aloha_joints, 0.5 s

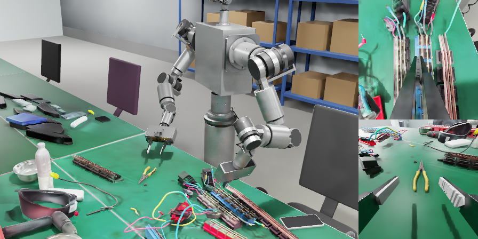R joints 127 -89 -16 59 -52 -24 -67, 364 29 84, 53 70 -48, 79 -61 -2, 65. L joints -71 -75 67 -119 -55 106 87, 199 468 101, 6 -54 -84, -99 -12 0, 0. Camera 859 1738 899, -32 -88 -34, -94 34 0
[-1.243, -1.317, 1.169, -2.072, -0.964, 1.850, 1.511, 0.00, 2.222, -1.554, -0.283, 1.034, -0.907, -0.427, -1.176, 0.83]

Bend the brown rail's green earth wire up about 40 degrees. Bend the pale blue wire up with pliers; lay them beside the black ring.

done
